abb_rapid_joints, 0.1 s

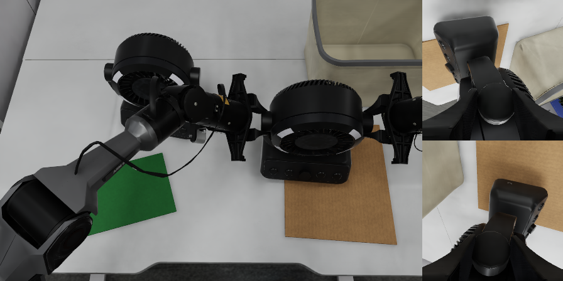R joints -11 90 -74 24 64 70, 364 -297 217, 33 32 -89, -94 4 -34, 39. L joints -36 113 -93 -35 39 -99, 376 -79 202, 27 -65 -71, 93 -1 36, 38. Camera 0 3 854, 45 2 -89, 2 -100 -2
T_ROB_R: MoveAbsJ [-11.0,90.3,-74.5,23.7,63.8,69.8], vmax, fine, tool0;
T_ROB_R: g_MoveTo 38.6;
T_ROB_L: MoveAbsJ [-36.3,113.3,-93.1,-35.1,38.7,-99.0], vmax, fine, tool0;
T_ROB_L: g_MoveTo 38.1;

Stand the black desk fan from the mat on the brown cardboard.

T_ROB_R: MoveAbsJ [-16.8,95.0,-78.0,25.1,67.1,64.6], vmax, fine, tool0;
T_ROB_R: g_MoveTo 19.5;
T_ROB_L: MoveAbsJ [-38.7,119.6,-103.9,-31.3,42.1,-104.5], vmax, fine, tool0;
T_ROB_L: g_MoveTo 20.2;
